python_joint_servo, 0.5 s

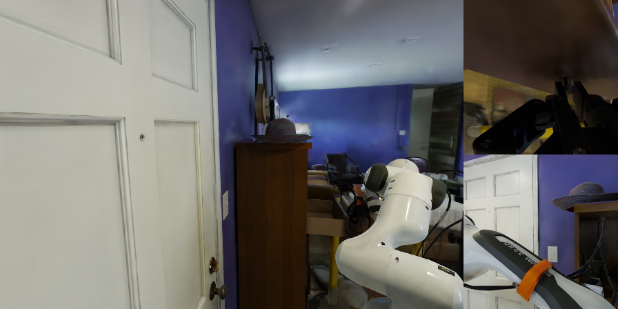R joints -107 48 20 -83 70 138 -2, 813 120 -452, 46 76 -47, 58 14 80, 15. Camera -623 96 101, 87 47 -13, 47 -88 -3
arm.servo_j([-1.862, 0.845, 0.353, -1.452, 1.220, 2.403, -0.029])
arm.gripper.move(0.015)

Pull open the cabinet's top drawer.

arm.servo_j([-1.884, 0.880, 0.337, -1.391, 1.172, 2.319, -0.003])
arm.gripper.move(0.000)
